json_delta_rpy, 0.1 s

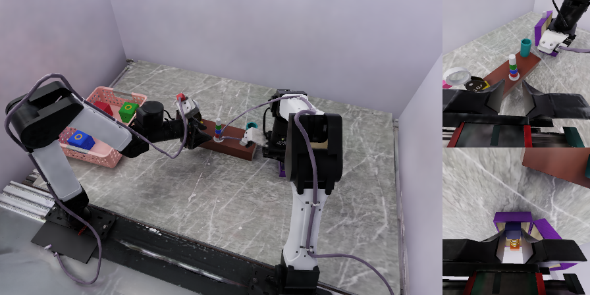R 380 -218 43, 0 0 -100, 97 24 0, 34. L 356 49 105, 68 -71 -21, -73 -69 -2, 43. Camera -211 -204 799, 59 21 -78, 33 -95 -1

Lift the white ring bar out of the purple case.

{"right": {"position": {"x": -1.5, "y": -0.3, "z": 8.9}, "rotation": {"roll": 0.0, "pitch": 0.3, "yaw": -0.3}, "grip": 0.00}, "left": {"grip": 0.50}}
